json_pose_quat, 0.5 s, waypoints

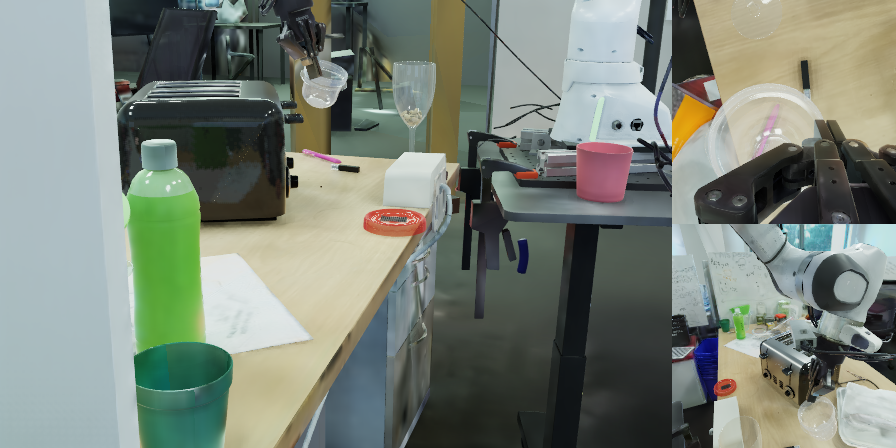R 510 -60 189, -31 4 -95, 48 87 -12, 4. Camera 355 1415 344, 7 -95 -29, -100 -8 0
{"arm": {"position": [0.510, -0.060, 0.189], "rotation": [0.158, -0.258, -0.953, 0.022], "gripper": 0.004}}

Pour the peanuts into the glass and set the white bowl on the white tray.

{"arm": {"position": [0.561, -0.037, 0.124], "rotation": [0.289, -0.170, -0.941, -0.036], "gripper": 0.000}}
